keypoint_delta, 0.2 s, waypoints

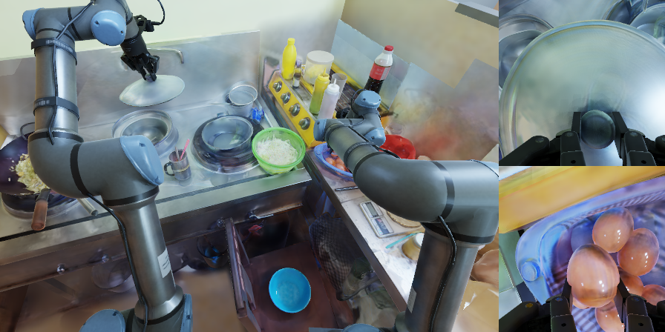R 385 775 785, -6 98 19, 100 7 -5, 39. L -368 467 863, 6 97 24, 98 0 -22, 30. Camera 859, 0 74 67, 100 0 0

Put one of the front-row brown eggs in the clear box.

R523454474520504487492500488 L500500500471500506529500493
